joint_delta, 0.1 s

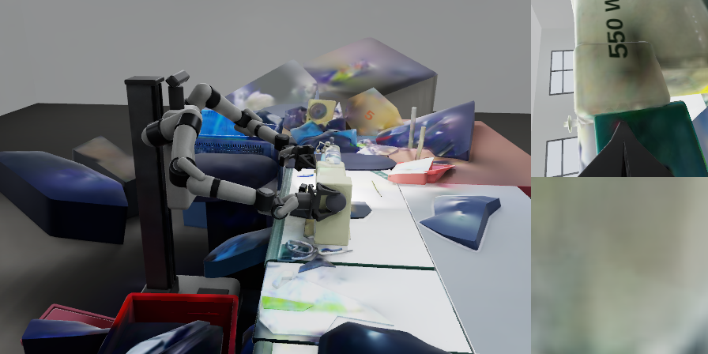R joints -22 62 -19 -87 -27 -15 6, 617 -367 178, 96 27 -10, 11 0 99, 69. L joints -46 35 -56 -101 -36 -3 -6, 548 -68 198, 59 -78 -20, -12 16 -98, 0. Camera 548 -1809 788, -11 93 -34, 99 11 0

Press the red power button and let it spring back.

R503499501504501494504497 L498498501501501501495500
